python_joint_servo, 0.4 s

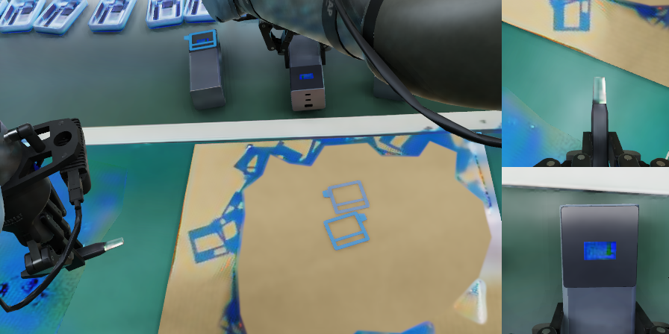R joints -56 -141 -59 -69 89 -150, 741 47 33, 0 1 -100, -7 100 1, 56. L joints -57 -62 -140 -68 86 101, 303 307 126, 3 -9 -100, -93 -38 0, 17. Camera -12 -16 673, 62 16 -77, 9 -99 -14
right.servo_j([-0.978, -2.464, -1.023, -1.209, 1.552, -2.624])
right.gripper.move(0.056)
left.servo_j([-0.987, -1.079, -2.444, -1.187, 1.501, 1.764])
left.gripper.move(0.017)

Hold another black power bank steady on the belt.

right.servo_j([-0.980, -2.470, -1.027, -1.205, 1.550, -2.625])
right.gripper.move(0.016)
left.gripper.move(0.000)
